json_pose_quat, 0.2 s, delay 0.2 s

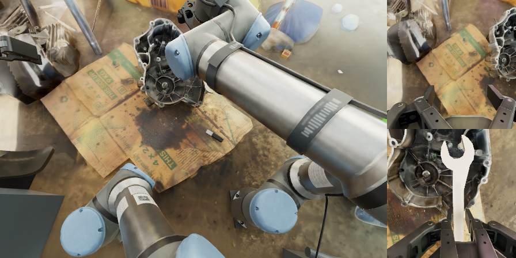R 513 -92 250, 16 7 -99, 44 -90 1, 25. L 376 338 435, 49 3 -87, 3 -100 -2, 88. Camera 54 -18 755, 37 -7 -93, -9 -100 3
{"right": {"position": [0.513, -0.092, 0.250], "rotation": [0.014, -0.970, -0.226, -0.085], "gripper": 0.025}, "left": {"position": [0.376, 0.338, 0.435], "rotation": [0.015, -0.967, -0.013, -0.253], "gripper": 0.088}}

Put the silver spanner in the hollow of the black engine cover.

{"right": {"position": [0.533, -0.076, 0.217], "rotation": [0.016, -0.965, -0.243, -0.103], "gripper": 0.000}}
